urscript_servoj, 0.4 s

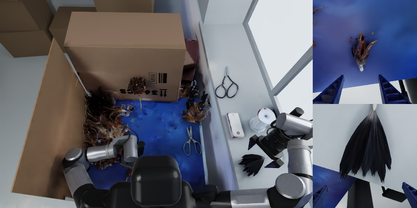R joints -34 -120 37 -77 -127 98 -49, 204 -530 322, -14 11 -98, -86 -50 6, 103. L joints -58 45 -59 -122 73 106 24, 220 135 90, -13 12 -98, -34 -94 -7, 50. Camera -28 -31 1312, 49 -1 -87, -4 -100 -1
servoj([-0.5922, -2.0972, 0.6505, -1.3398, -2.2162, 1.7020, -0.8561]) # right
rq_move(0) # right
servoj([-1.0187, 0.7904, -1.0264, -2.1263, 1.2700, 1.8425, 0.4155]) # left
rq_move(131) # left

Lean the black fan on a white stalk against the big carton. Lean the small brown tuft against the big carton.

servoj([-1.4970, -2.0334, 1.3323, -1.4646, -1.9280, 1.7747, -0.5742]) # right
servoj([-1.0904, 0.8362, -1.1191, -2.1080, 1.3638, 1.7504, 0.4146]) # left
rq_move(142) # left
